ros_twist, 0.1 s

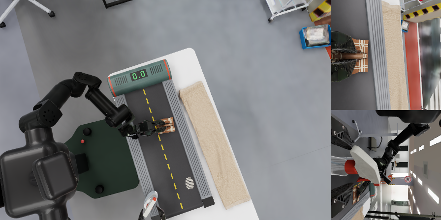R 336 -287 245, -2 100 -5, 100 2 0, 70. L 516 99 79, 81 -6 -59, -6 -100 1, 12. Camera 490 21 1477, 4 12 -99, 97 -25 1

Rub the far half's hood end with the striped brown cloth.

right_twist: {linear: {x: 0.000, y: 0.000, z: 0.000}, angular: {x: 0.00, y: 0.00, z: 0.00}}
right_gripper: {position: 0.070}
left_twist: {linear: {x: -0.011, y: 0.138, z: -0.002}, angular: {x: 0.00, y: 0.00, z: 0.00}}
left_gripper: {position: 0.000}
